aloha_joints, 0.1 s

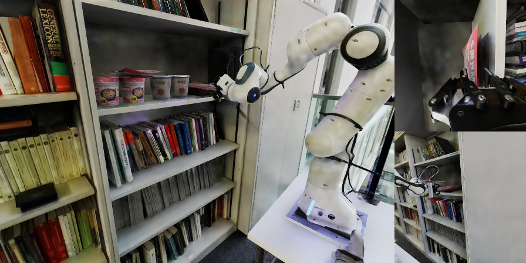R joints -14 -21 16 -137 -141 149 63, 615 -11 488, 95 -32 -1, -1 0 -100, 42. Camera -110 861 601, 66 -69 -31, -72 -69 1
[-0.244, -0.359, 0.284, -2.395, -2.456, 2.597, 1.098, 0.48]

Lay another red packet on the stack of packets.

[-0.241, -0.478, 0.268, -2.490, -2.473, 2.631, 1.127, 0.48]
